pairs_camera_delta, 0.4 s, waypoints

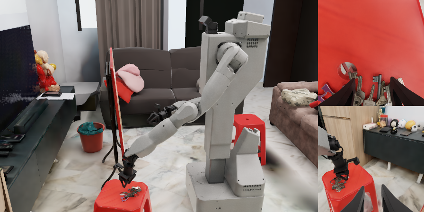R -69 111 1947, -73 34 -59, -68 -25 69, 22. L -202 483 1731, -15 89 43, 57 -27 78, 45. Base. Camera 1092, 0 -94 -34

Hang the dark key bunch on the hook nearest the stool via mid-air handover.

R: position x=+3 y=+7 z=-8 rotation rx=-0.8 ry=-1.4 rz=+0.5 grip=-1 | L: position x=-1 y=-2 z=+9 rotation rx=+2.4 ry=-1.0 rz=+2.9 grip=-1 | base forward=+0 left=+0 turn_left=+0.0
